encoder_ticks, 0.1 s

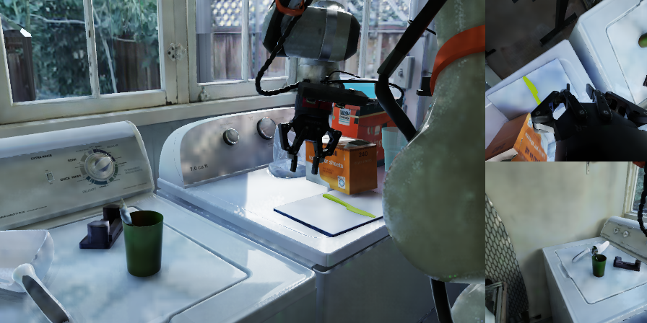R joints -28 23 -14 -102 15 114 -12, 486 -363 132, -3 21 -98, 61 78 15, 42. Camera -45 367 403, 67 -69 -28, -71 -70 0
1733,2306,1889,893,2221,3345,1912,42

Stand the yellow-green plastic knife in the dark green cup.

1690,2389,1886,970,2171,3404,1743,42
